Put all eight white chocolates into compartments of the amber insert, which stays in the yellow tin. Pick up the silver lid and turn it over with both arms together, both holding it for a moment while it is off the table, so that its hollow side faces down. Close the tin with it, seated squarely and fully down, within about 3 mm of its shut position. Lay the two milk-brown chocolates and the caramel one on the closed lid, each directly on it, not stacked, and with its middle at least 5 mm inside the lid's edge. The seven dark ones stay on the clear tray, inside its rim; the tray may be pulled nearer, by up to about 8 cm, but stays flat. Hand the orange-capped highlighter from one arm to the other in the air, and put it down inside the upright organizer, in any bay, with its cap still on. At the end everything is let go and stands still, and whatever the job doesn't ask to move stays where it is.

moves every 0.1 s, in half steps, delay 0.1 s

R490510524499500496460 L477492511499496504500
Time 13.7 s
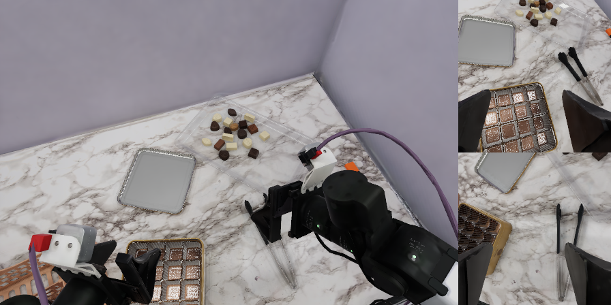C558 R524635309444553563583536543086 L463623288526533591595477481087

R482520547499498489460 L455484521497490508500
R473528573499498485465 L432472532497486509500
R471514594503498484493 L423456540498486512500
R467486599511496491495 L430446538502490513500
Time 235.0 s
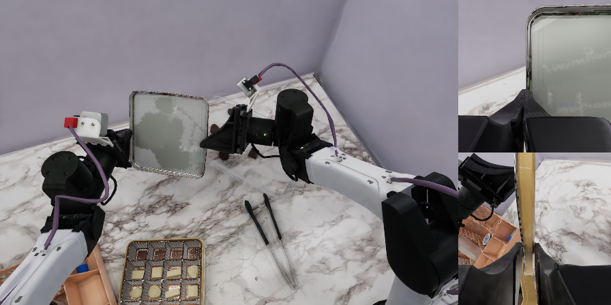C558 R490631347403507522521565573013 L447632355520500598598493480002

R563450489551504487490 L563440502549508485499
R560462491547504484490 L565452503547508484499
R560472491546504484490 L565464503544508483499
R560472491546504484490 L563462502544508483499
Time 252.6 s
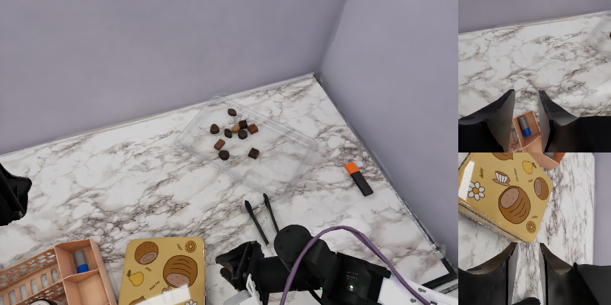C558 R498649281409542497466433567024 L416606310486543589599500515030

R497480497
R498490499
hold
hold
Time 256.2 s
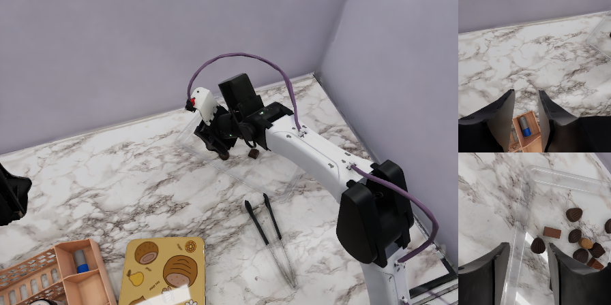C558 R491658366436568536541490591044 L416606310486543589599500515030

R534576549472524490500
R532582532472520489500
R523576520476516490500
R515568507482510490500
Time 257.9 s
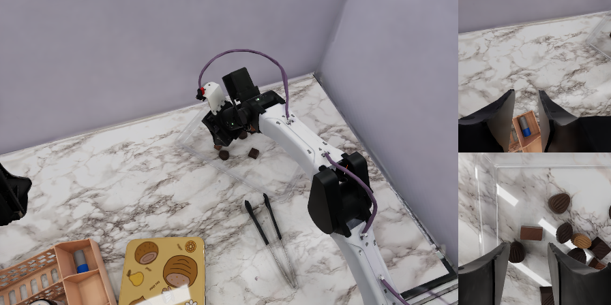C558 R496674378444576533553502585044 L416606310486543589599500515030

R505524497
R503514497
R501512496
R499508497
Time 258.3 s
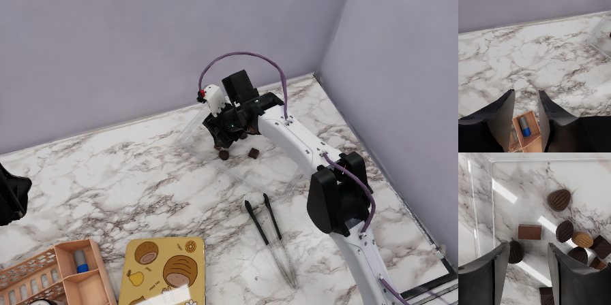C558 R496676378446577533554502584044 L416606310486543589599500515030

R498504499
R496496501
R496496501
R496498499
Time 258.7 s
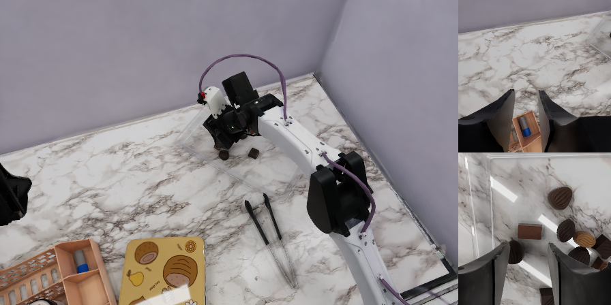C558 R497677378446578533554502584044 L416606310486543589599500515030

R496496499
R498496499
R500496500
R500496500
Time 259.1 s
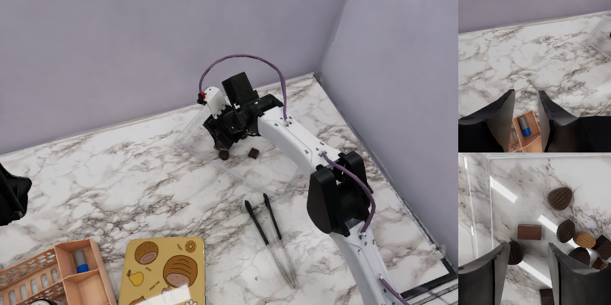C558 R497678378446577533554502584044 L416606310486543589599500515030

R500496500
R498496499
R498496499
R498496499
R500496500
R500496500
R500496500
R494508500500502500500
R491516503
R488524504498504499500
R492526506
R489530507
R487528508
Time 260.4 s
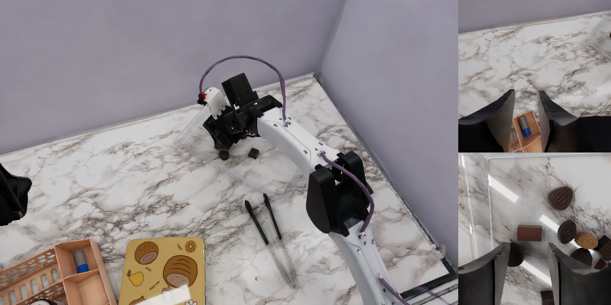C558 R497679378446578533556503583044 L416606310486543589599500515030

R484520509504504501500
R482518511
R482514511506502502500
R485522506
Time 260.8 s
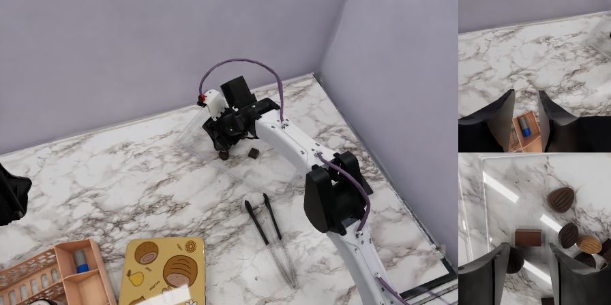C558 R496681379447577534557503582044 L416606310486543589599500515030

R491526503
R493526502
R494524500
R494522500
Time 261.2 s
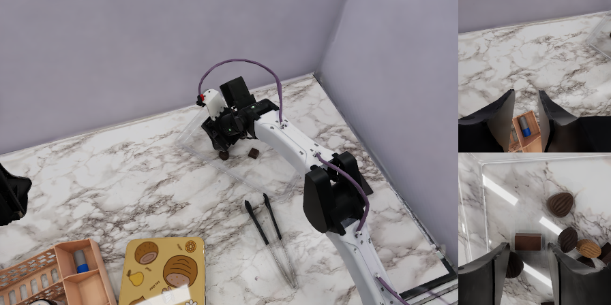C558 R495682379446577534557503582044 L416606310486543589599500515030

R494520500
R494520500
R494518498
R496510499
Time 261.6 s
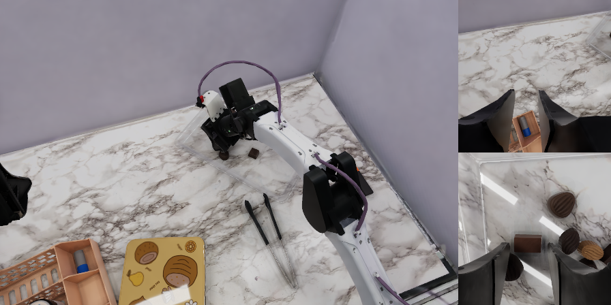C558 R495684379447577534557503582044 L416606310486543589599500515030

hold
R499496502
R501496503
R501496503
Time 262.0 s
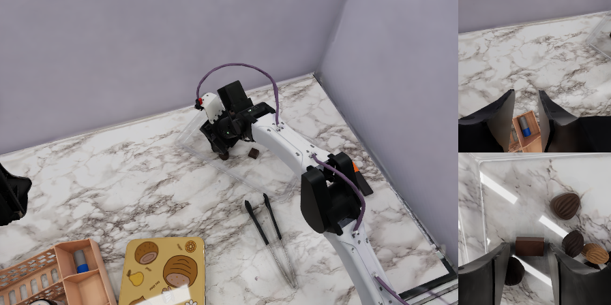C558 R494685379447578534557503582044 L416606310486543589599500515030

hold
hold
hold
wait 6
R503502497
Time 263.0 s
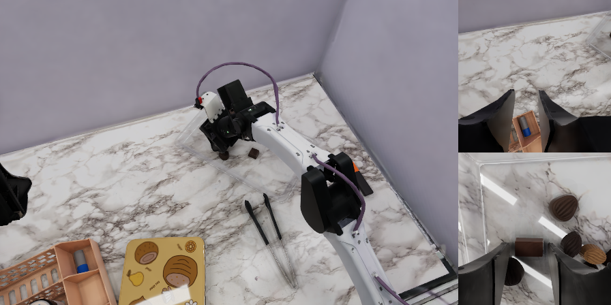C558 R494684380447577535557502582044 L416606310486543589599500515030

R501504496
R501504496
R501504496498500499476
R503504497498500499476
R501504496498500499482
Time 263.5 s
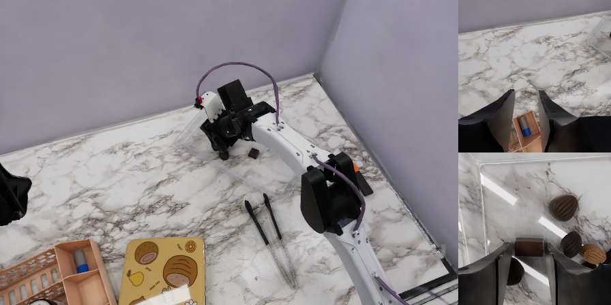C558 R494684380447577535557502582035 L416606310486543589599500515030

R501502498498500499489
R501502498498500499489
R501502498500500500489
hold
hold
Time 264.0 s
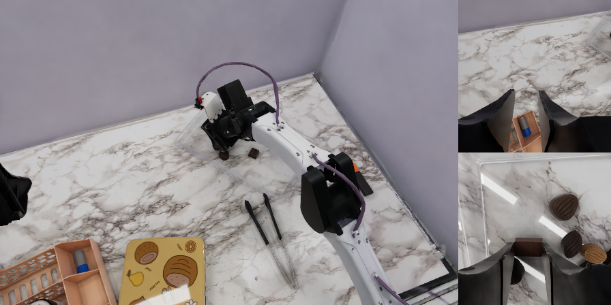C558 R494684379447577535557502582032 L416606310486543589599500515030

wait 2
R503476497
R506448496503500503490
R504420489507500504490
R500392481509498505490
R485382457510496508490
R470374446512494508490
R460386436512492508490
